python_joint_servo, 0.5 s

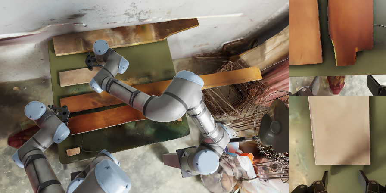R joints -47 -137 -73 -61 90 -46, 643 105 13, 0 0 -100, 100 -3 0, 60. L joints -54 -83 -137 -50 90 127, 362 404 89, 1 1 -100, -100 2 -1, 88. Camera 120 86 1239, 25 -15 -96, -20 -97 10
right.servo_j([-0.826, -2.385, -1.265, -1.066, 1.570, -0.800])
right.gripper.move(0.060)
left.servo_j([-0.935, -1.440, -2.383, -0.879, 1.571, 2.218])
left.gripper.move(0.088)

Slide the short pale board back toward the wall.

right.servo_j([-0.808, -2.409, -1.227, -1.080, 1.570, -0.782])
left.gripper.move(0.087)
